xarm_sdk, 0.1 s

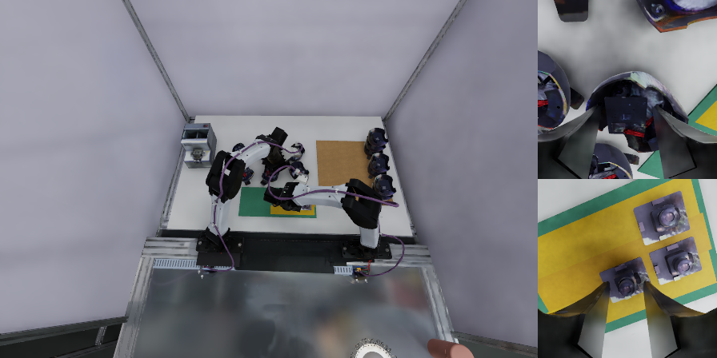R 193 -8 42, 54 -23 -81, -37 -93 2, 35. L 367 88 49, 20 -25 -95, -91 -41 -8, 54. Camera -182 57 966, 47 5 -88, 4 -100 -3
right.set_servo_cartesian([193.0, -8.0, 42.0, 178.6, -35.7, -20.9])
right.set_gripper_position(342)
left.set_servo_cartesian([367.2, 88.1, 48.9, -175.1, -17.9, -67.5])
left.set_gripper_position(519)

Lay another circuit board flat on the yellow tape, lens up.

right.set_servo_cartesian([193.1, -8.0, 42.0, 178.6, -35.6, -20.9])
right.set_gripper_position(345)
left.set_servo_cartesian([368.1, 87.3, 46.8, -175.3, -18.2, -67.6])
left.set_gripper_position(514)
